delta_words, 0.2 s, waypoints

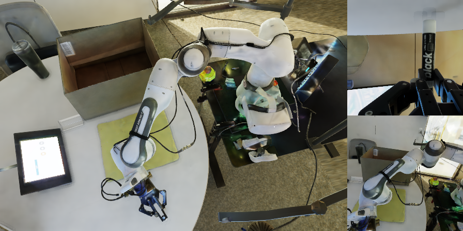R -41 974 53, 57 29 -77, 81 -1 59, 17. Camera 1062, 0 89 46, 100 0 0

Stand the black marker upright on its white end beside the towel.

R left 2 up 1 tipaway 0 close 17
